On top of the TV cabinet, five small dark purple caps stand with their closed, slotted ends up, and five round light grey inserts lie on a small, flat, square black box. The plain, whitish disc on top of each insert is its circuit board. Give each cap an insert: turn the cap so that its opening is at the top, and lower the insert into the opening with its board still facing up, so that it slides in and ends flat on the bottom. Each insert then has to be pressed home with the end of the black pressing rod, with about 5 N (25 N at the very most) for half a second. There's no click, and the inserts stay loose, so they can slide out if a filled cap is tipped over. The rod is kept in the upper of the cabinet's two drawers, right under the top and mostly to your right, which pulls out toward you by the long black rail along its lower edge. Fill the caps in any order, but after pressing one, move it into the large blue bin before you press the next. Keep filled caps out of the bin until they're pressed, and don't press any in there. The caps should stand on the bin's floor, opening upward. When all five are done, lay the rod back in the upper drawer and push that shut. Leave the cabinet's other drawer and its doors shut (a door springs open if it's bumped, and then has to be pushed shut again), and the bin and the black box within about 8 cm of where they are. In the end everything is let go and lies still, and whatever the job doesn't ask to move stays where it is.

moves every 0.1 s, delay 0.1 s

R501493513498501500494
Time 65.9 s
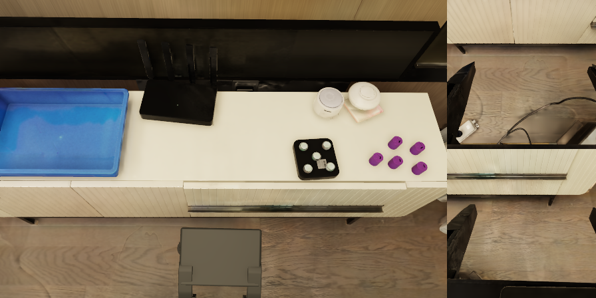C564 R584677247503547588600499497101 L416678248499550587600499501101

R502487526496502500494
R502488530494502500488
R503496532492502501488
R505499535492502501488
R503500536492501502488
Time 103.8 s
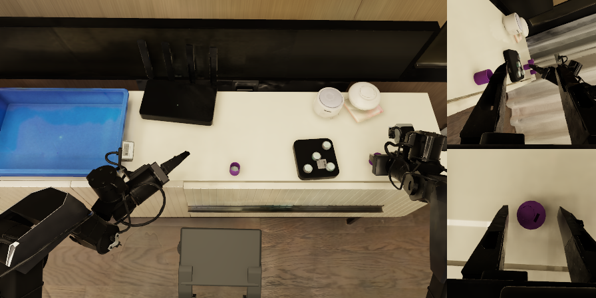C564 R608707343498575566600500503042 L481679330573504568528407476041

R499509500
R498507499499501500494
R498504499499501500494
R498501500500500500488
R499501500500500500488
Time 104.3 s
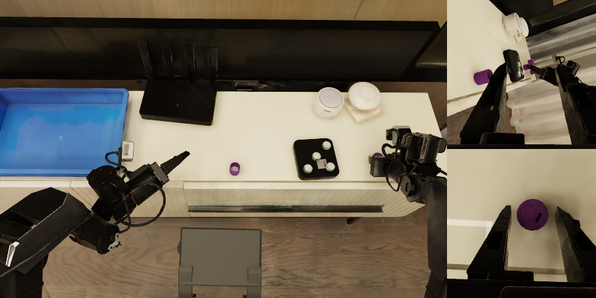C564 R607709343498576565600499503035 L481679330573504568528407476041

R499501500500500500488
R499501499500500500488
R500501499500500500488
R500501499500500500494
R500500500500500500494
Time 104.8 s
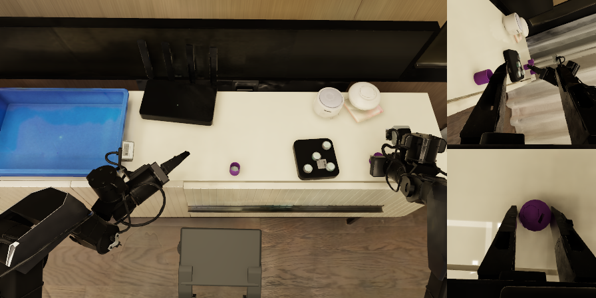C564 R607709343498575566600499503027 L481679330573504568528407476041

R500501500499500500494
R500500500500500500504
hold
hold
R499485500500503506500
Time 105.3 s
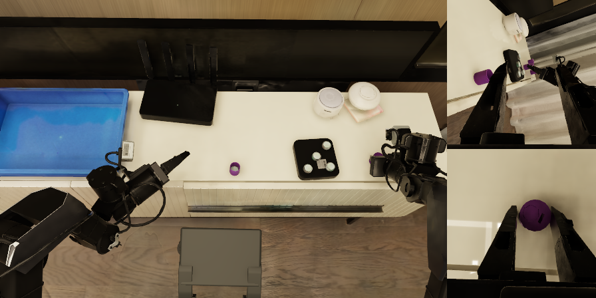C564 R607709343498575566600499503027 L481679330573504568528407476041

R498470500500506512500
R499468500500505511500
R493465504503506511500
R483469503502508515500
R473478501500508517500
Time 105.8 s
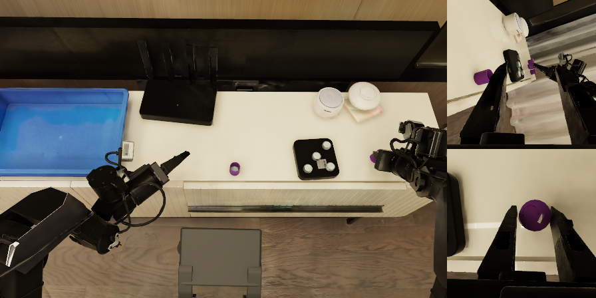C564 R604701342490576564598519492027 L481679330573504568528407476041

R466484501500507517500
R461488500500507517500
R461489499499507518500
R461489499499506518500
R462488500499506517500
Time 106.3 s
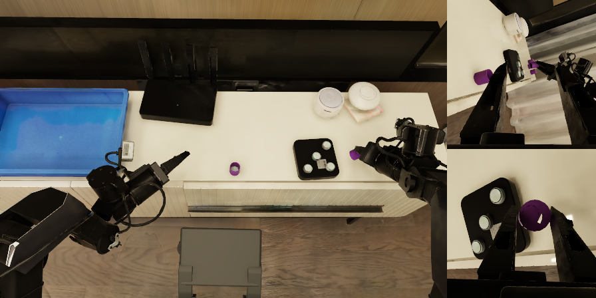C564 R588697342477573564584548476027 L481679330573504568528407476041

R461489499498506517500
R460489499497506518500
R461489499497506518500
R461490499496506518500
R461490498496505518500
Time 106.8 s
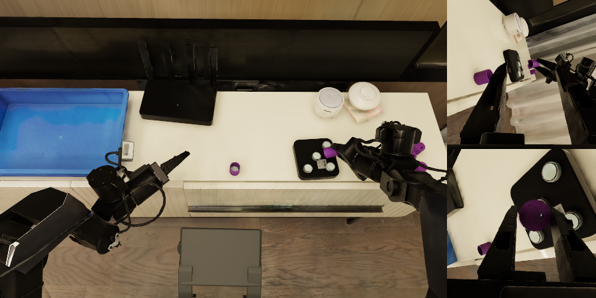C564 R570694341464568563561569461027 L481679330573504568528407476041

R461490498496505517500
R462490498495505517500
R461490499494505517500
R466491499495504515500 L513503507498500495505
R469492499495503514500 L526507513497500491505
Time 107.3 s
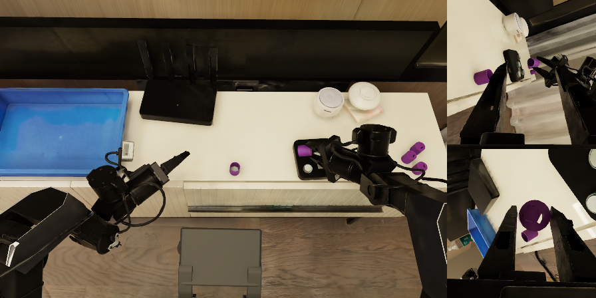C564 R553691340451563561533578447027 L481679330573504568527407476042

R474493499496503512500 L533509513497501490500
R474494499495503511500 L534509513497502490500
R473494500495503512500 L534507515497502489500
R474495499495502511500 L533507514498502490500
R475494500495502511500 L532508512497502491500
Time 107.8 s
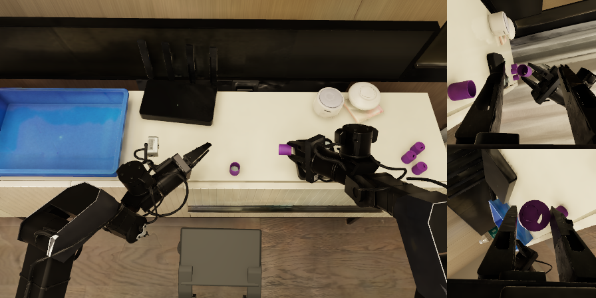C564 R541688339442558558513576436027 L496683337575495566509402482046

R476494500495502511500 L529507510497501492500
R478494500496502509500 L526505508498501494500
R483495500497501507500 L520504506499501495500
R485495501498501507500 L515501503500501497500
R487495502498502506500 L512500500
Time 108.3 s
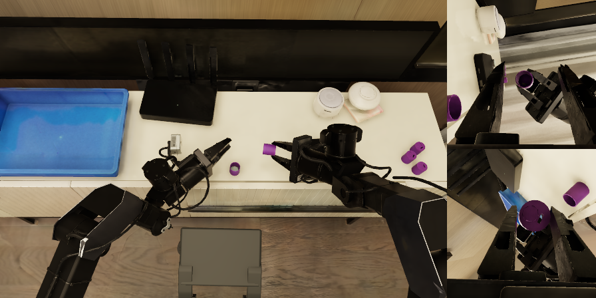C564 R531687338436554555498571429027 L507686341575489565498401485046

R487496501498501505500 L511499499
R489496501498500505500 L510499498
R491495501499501504500 L509500499
R492496501499501504500 L509500499
R491495501499501504500 L508500499
